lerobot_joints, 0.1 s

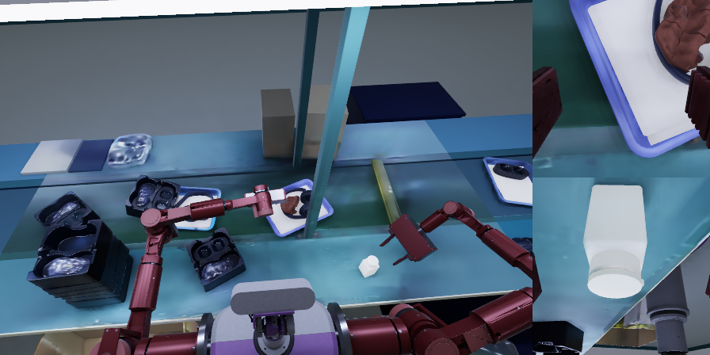R joints 40 21 -59 -87 139 78 72, 337 -510 135, -14 53 -84, -96 -28 -1, 79. L joints -7 93 2 -78 -74 78 -84, 587 -32 196, 43 -12 -89, -1 -99 13, 56. Camera -128 17 1215, 65 -4 -76, -7 -100 -1
{"right_j1.pos": 40.4, "right_j2.pos": 20.7, "right_j3.pos": -59.4, "right_j4.pos": -86.9, "right_j5.pos": 138.9, "right_j6.pos": 77.6, "right_j7.pos": 72.1, "right_grip.pos": 86, "left_j1.pos": -7.5, "left_j2.pos": 92.9, "left_j3.pos": 2.4, "left_j4.pos": -78.2, "left_j5.pos": -73.5, "left_j6.pos": 77.8, "left_j7.pos": -84.5, "left_grip.pos": 61}

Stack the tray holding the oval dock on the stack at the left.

{"right_j1.pos": 40.4, "right_j2.pos": 20.7, "right_j3.pos": -59.5, "right_j4.pos": -87.1, "right_j5.pos": 138.9, "right_j6.pos": 77.5, "right_j7.pos": 72.2, "right_grip.pos": 87, "left_j1.pos": -7.2, "left_j2.pos": 92.8, "left_j3.pos": 2.4, "left_j4.pos": -78.3, "left_j5.pos": -73.7, "left_j6.pos": 77.8, "left_j7.pos": -84.4, "left_grip.pos": 61}
